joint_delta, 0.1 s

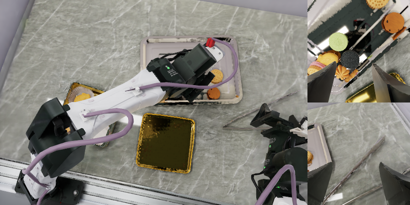R joints 2 76 11 55 14 8, 340 -322 118, 97 -18 -18, -20 -98 -9, 83. L joints -44 127 104 -37 -6 -7, 390 -46 87, 44 -29 -85, -56 -83 -1, 64. Camera 146 4 767, 23 5 -97, 20 -98 -1

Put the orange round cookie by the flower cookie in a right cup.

L487572619522471475499
